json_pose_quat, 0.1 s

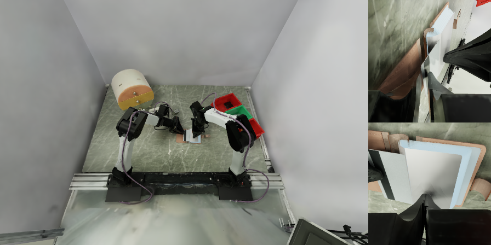R 277 -89 33, 8 20 -98, -3 -98 -20, 0. L 309 -19 19, -6 -91 -42, -5 -42 91, 6. Camera -188 9 956, 52 -3 -85, -1 -100 3
{"right": {"position": [0.277, -0.089, 0.033], "rotation": [0.100, -0.994, 0.018, -0.037], "gripper": 0.000}, "left": {"position": [0.309, -0.019, 0.019], "rotation": [0.539, 0.841, -0.040, -0.012], "gripper": 0.006}}

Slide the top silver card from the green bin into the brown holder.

{"right": {"position": [0.276, -0.093, 0.024], "rotation": [0.083, -0.996, 0.022, -0.038]}, "left": {"position": [0.310, -0.018, 0.018], "rotation": [0.538, 0.842, -0.035, -0.016], "gripper": 0.004}}
